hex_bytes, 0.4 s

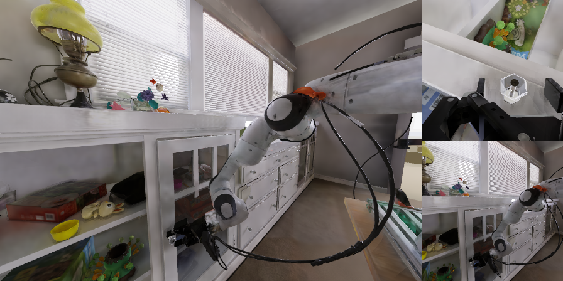R -173 485 517, -93 36 -8, -32 -90 -31, 70. Camera -51, 0 11 99, 100 1 0

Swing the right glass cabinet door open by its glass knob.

80F7F9801800800800325
